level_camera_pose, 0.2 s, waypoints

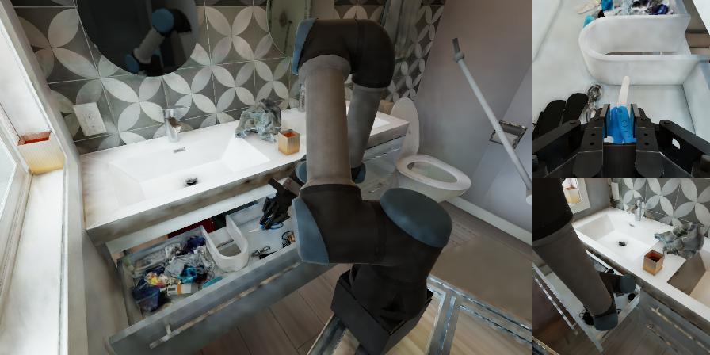R -1 697 735, -59 71 -39, -54 1 84, 23. Camera 522, 0 55 83, 100 0 0
R500674434441571461446501584023

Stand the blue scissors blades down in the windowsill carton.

R497661432442572462441495581000
